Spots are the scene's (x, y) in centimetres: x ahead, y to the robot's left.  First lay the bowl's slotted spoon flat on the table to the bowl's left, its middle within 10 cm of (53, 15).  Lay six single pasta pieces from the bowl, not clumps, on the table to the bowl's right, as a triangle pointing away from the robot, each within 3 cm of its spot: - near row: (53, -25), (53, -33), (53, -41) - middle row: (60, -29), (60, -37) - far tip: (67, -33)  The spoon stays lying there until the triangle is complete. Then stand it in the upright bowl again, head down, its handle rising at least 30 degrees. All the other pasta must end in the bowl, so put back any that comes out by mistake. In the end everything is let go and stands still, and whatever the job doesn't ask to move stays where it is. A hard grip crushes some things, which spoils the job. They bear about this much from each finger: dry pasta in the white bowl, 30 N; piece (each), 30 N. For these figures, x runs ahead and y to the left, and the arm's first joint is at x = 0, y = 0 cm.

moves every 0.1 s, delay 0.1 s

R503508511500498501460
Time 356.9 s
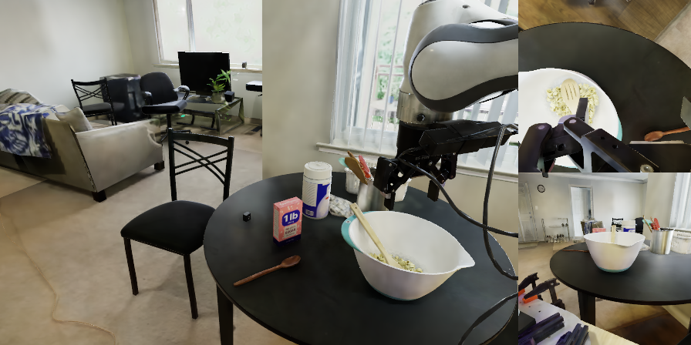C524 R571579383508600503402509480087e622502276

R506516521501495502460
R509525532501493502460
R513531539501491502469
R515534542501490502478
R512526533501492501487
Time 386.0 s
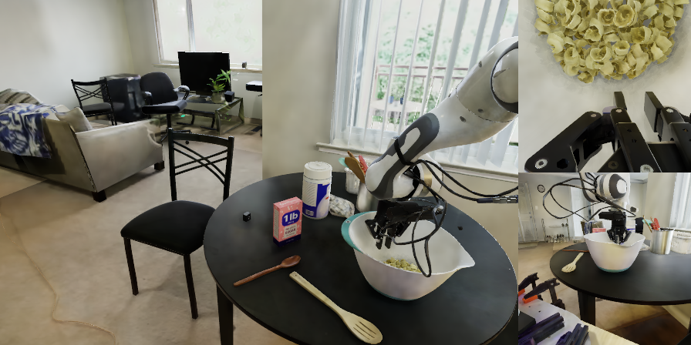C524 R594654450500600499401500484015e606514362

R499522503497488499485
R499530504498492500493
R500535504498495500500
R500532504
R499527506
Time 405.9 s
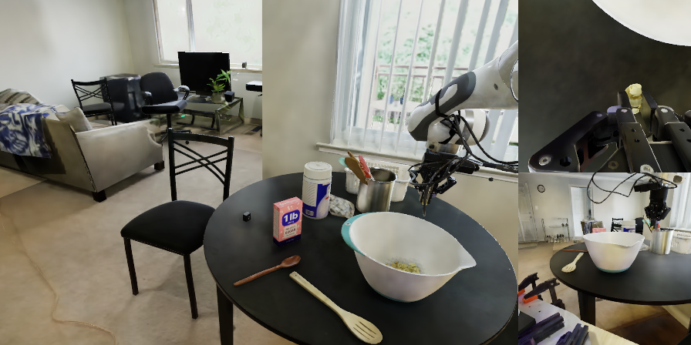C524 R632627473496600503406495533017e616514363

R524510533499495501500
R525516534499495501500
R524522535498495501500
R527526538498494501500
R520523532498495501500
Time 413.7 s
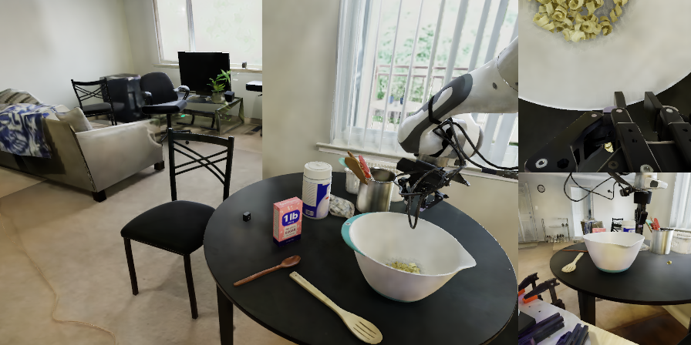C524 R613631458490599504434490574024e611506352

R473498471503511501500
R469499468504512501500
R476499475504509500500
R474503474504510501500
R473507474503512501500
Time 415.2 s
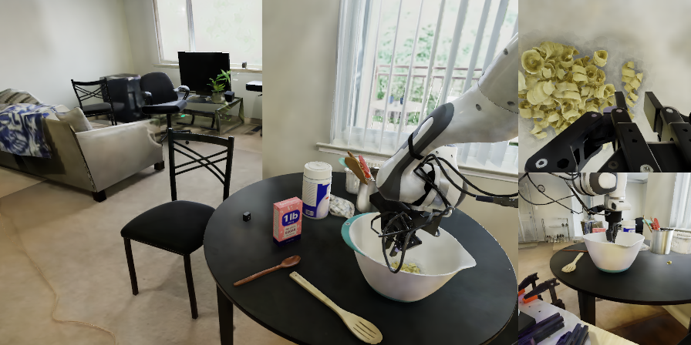C524 R592651437486599509464486592024e605505349

R497518515503504500500
R497514515503503500500
R497512515503502500500
R497513514503501500500
R497513513
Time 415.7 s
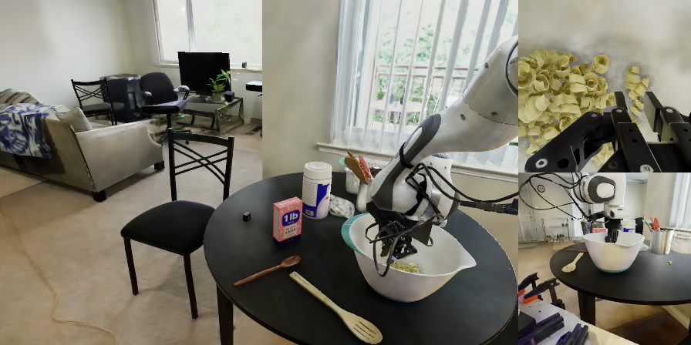C524 R592656438486599510467487594024e603508354

R497514513
R497514513
R498513513
R498510513
R499507512
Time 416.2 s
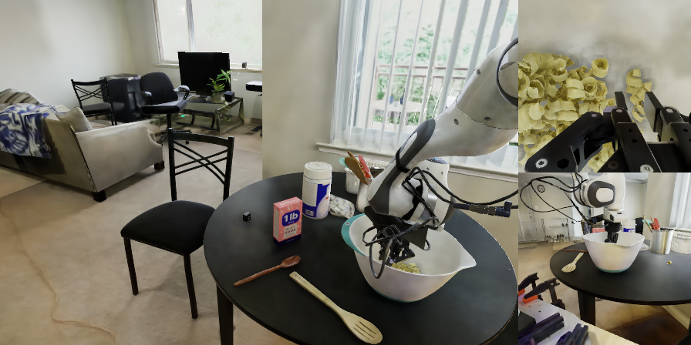C524 R591660438487599509468487594024e603510356

R498505512
R498504512
R498503511
R498504511
R499504509
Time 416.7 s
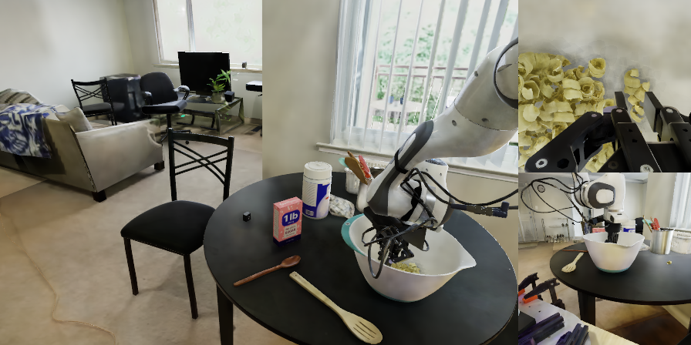C524 R591660439487598511468485593024e603511357

R500504506
R500502504
hold
hold
R500498499
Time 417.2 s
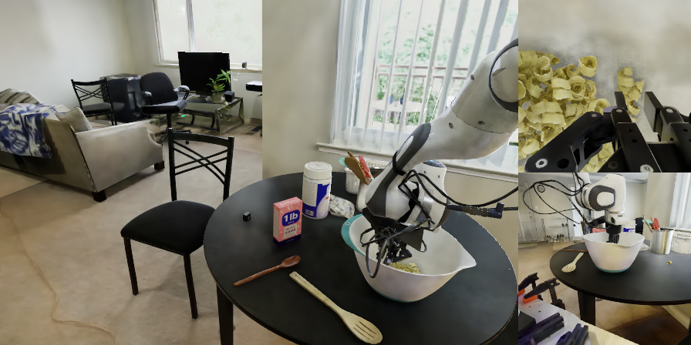C524 R591661441487598512468484593024e603512359

R500498498
R500499498
R500499498
R500499498
R500499498
R500499498
R500499498
R498502497501496500500
R495506497501491501500
R492512496503484501500
R491517496504479501500
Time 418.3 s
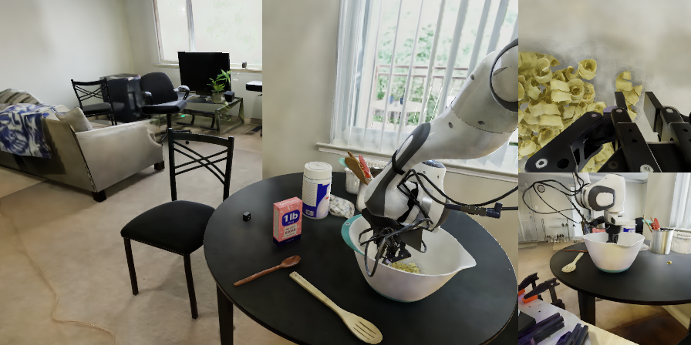C524 R589662441485598512461483590024e604513360

R493519496504480500500
R495518497503483500500
R497517499502489500500
R497516501501494500500
R498514503
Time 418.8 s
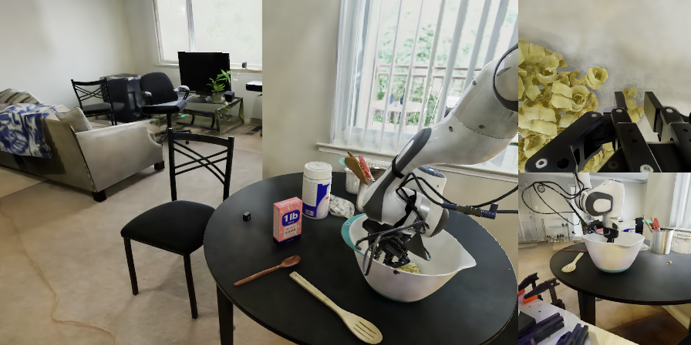C524 R587667439482597512444479580024e607515363

R498513504
R498511505
R498509506
R498508506
R499507506
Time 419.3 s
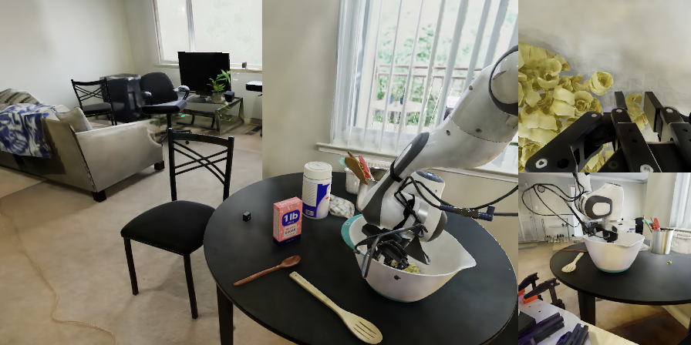C524 R586669439482598512443479579024e607516365

R500507504500500499500
R501508502498500497500
R502508501497500494500
R503508500495500492500
R501507498491500495500
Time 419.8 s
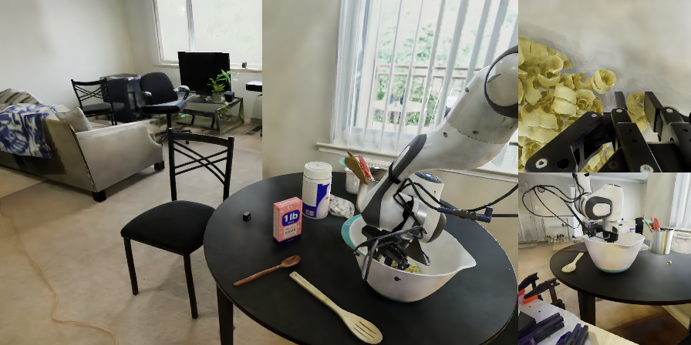C524 R587670439485598511441482579024e606517365

R501506497488500499500
R503505498490501500500
R506505501493501499500
R505505502496501498500
R503505501496501498500
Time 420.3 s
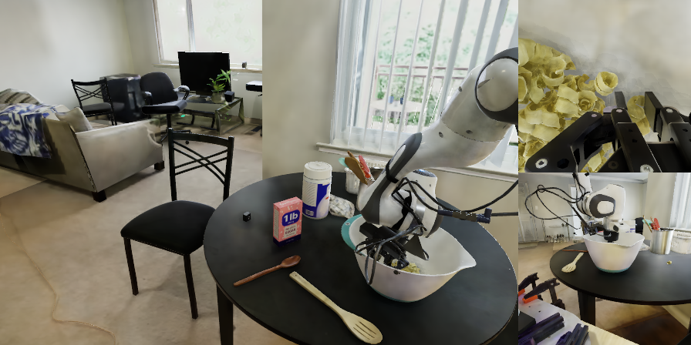C524 R587670438485599504441488579024e603517365

R502505500497501498500
R502505501497502498500
R502504501498502498500
R500503501
R499502501
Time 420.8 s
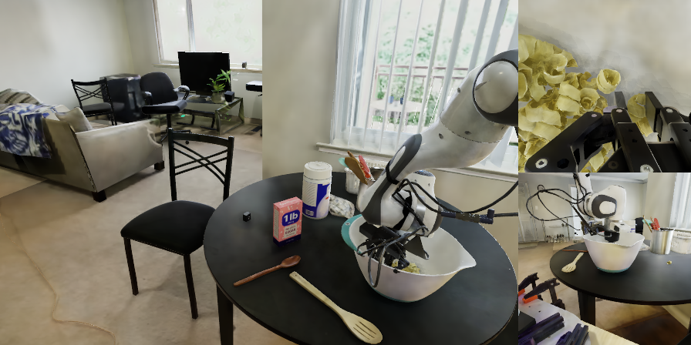C524 R588672438486599502441490580024e603518365

hold
hold
hold
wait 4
R500499499500499501493
R500499499500499501493
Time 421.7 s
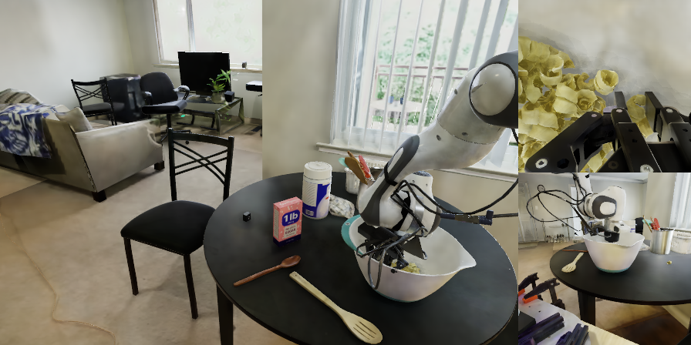C524 R588672439487599502442491581022e602518366

R500499499500499501494
hold
hold
hold
hold
hold
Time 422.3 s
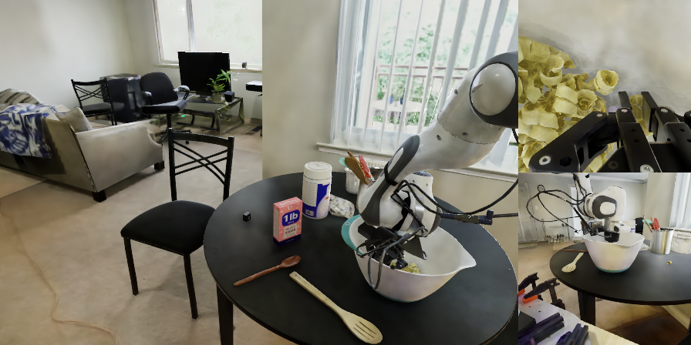C524 R588672438486599501442491581016e602518366

hold
hold
R501493499
R502487499
R502483499
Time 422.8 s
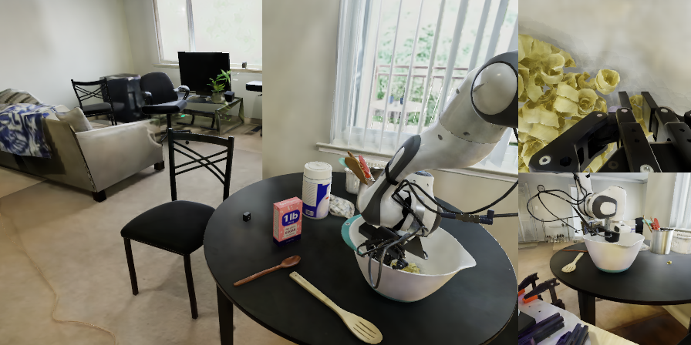C524 R588672438486599501441491580016e603518365

R502481499
R503485498
R503490496
R504495495
R504498494
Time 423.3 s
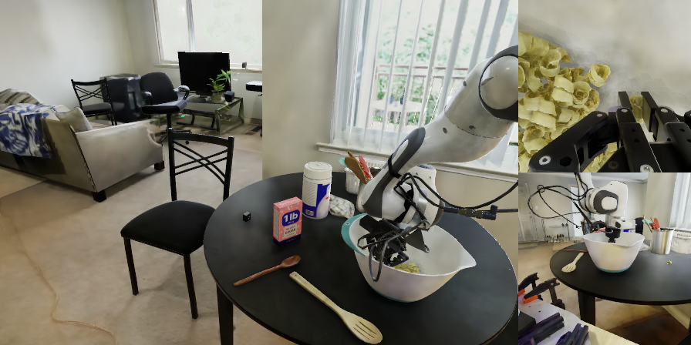C524 R587667440484599502441489580016e604516363

R503499495
R503498495
R503498496
R501498497
R500498499
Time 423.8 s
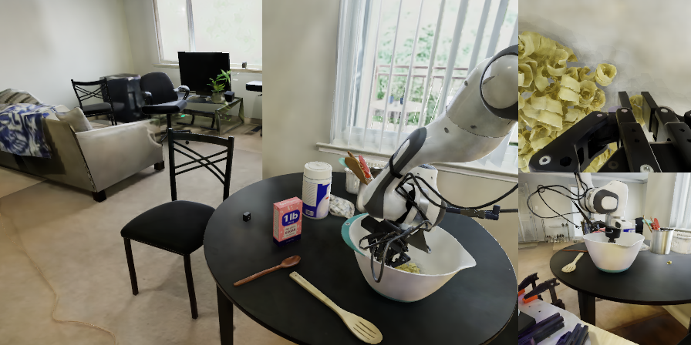C524 R589667438485599501441490580016e604515363

hold
hold
hold
hold
hold
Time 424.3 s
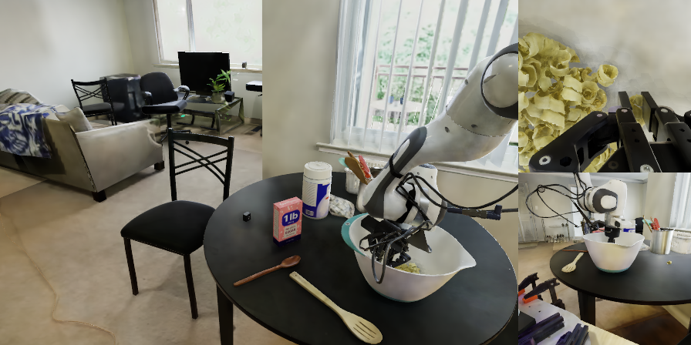C524 R588666438486599501440490580016e603515362

hold
hold
hold
R502488501
R503474501
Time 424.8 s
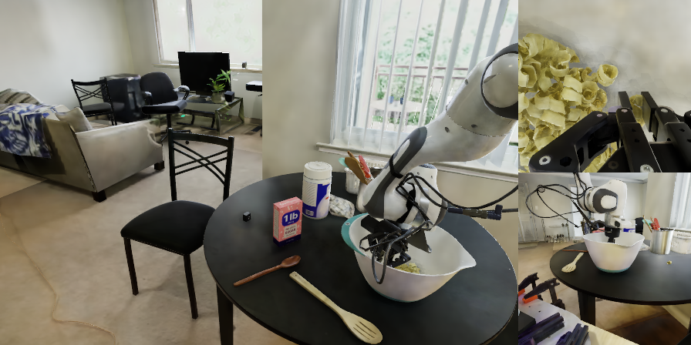C524 R589666438486599501441491580016e604514361

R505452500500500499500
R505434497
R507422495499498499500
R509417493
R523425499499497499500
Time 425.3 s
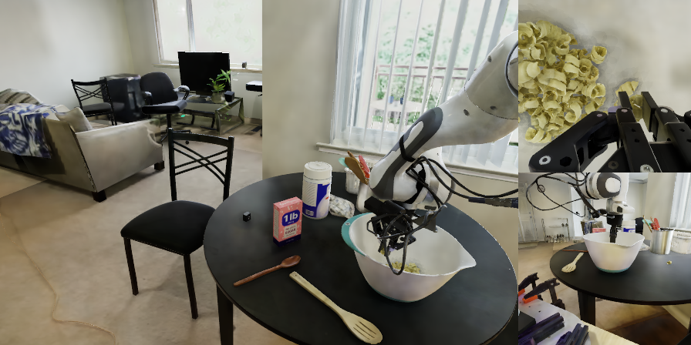C524 R591646441488599502440491580016e606507351

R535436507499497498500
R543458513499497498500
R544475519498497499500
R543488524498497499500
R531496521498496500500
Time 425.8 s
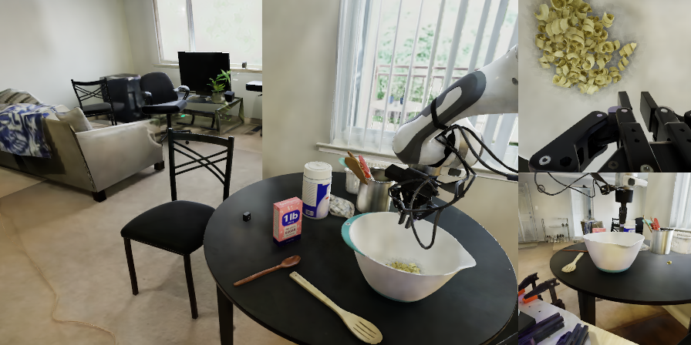C524 R606628444491600503440492579016e611501341

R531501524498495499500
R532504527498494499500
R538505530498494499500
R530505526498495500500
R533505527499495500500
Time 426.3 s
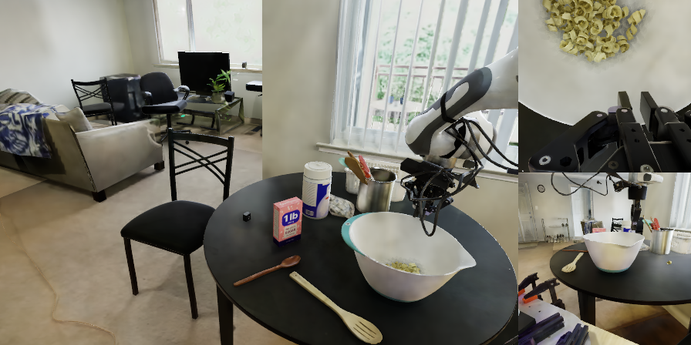C524 R618627450493600502439494579016e613503345

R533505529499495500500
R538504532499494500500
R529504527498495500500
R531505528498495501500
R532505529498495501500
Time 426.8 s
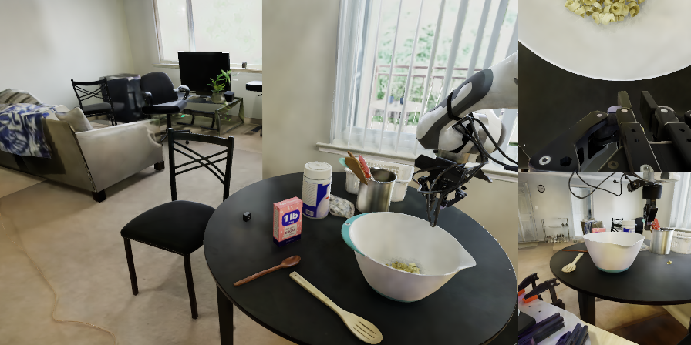C524 R631627457495600502437495578016e615506351

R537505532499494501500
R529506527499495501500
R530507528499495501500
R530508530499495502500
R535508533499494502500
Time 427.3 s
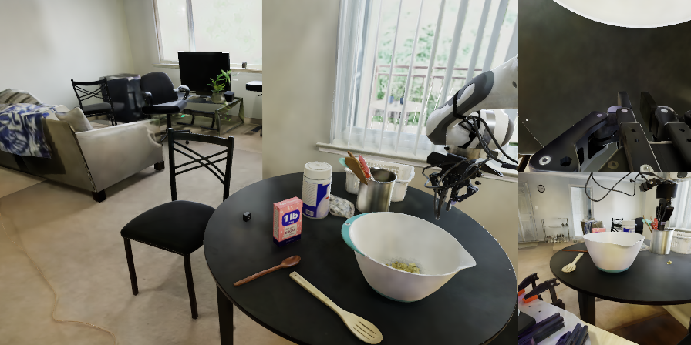C524 R643627464497600502436497577016e618510358

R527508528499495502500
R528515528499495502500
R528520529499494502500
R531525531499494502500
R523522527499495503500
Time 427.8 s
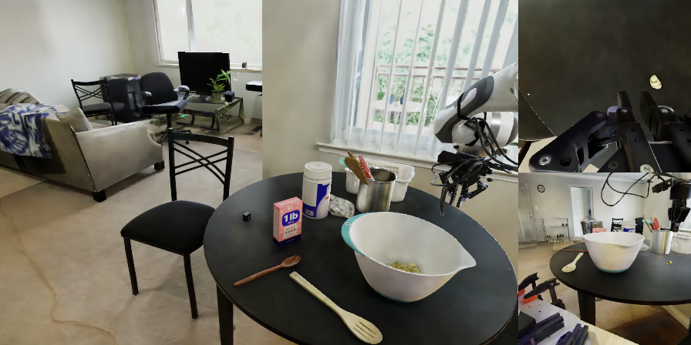C524 R656629470500600501434499575016e621517365

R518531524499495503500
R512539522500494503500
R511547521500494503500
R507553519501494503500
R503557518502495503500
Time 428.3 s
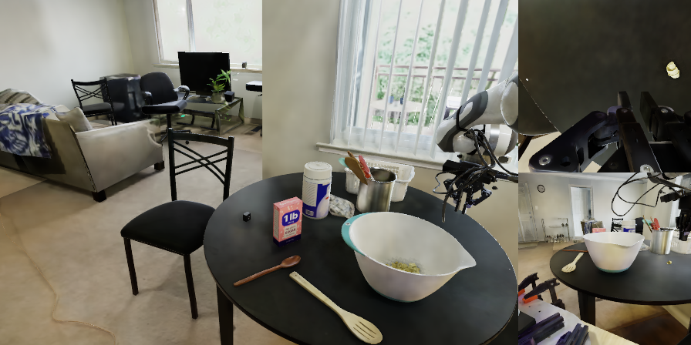C524 R663641474502600498433503574016e623525372

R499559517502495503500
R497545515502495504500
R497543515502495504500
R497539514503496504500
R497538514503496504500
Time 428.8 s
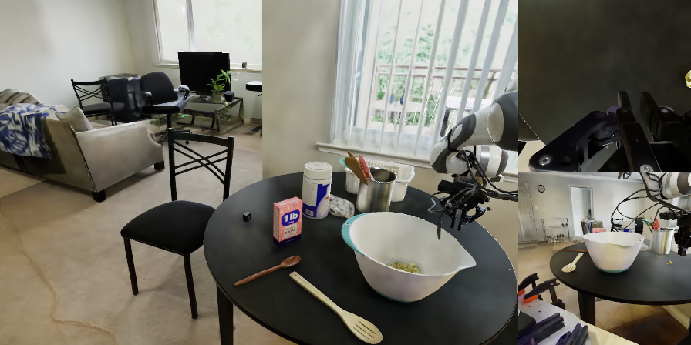C524 R664656475503600497431504572016e624533378

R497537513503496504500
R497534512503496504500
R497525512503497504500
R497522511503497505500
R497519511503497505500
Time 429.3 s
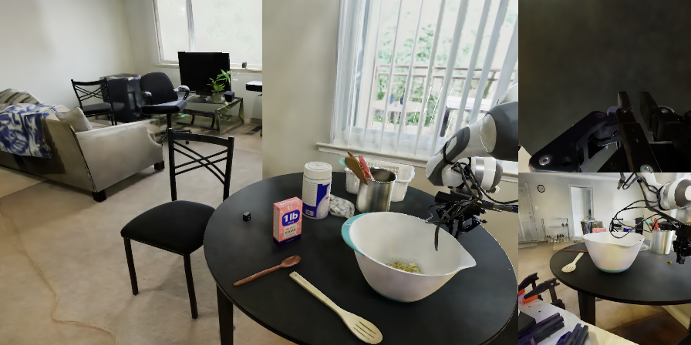C524 R664665475504600498430505572016e625538381

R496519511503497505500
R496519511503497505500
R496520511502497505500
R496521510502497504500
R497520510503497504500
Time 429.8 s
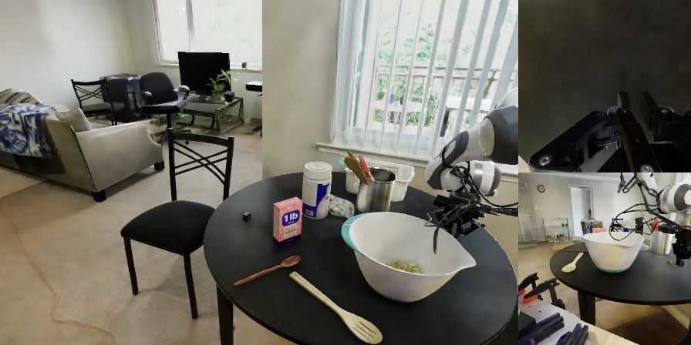C524 R664668475504600497430504572016e625540382

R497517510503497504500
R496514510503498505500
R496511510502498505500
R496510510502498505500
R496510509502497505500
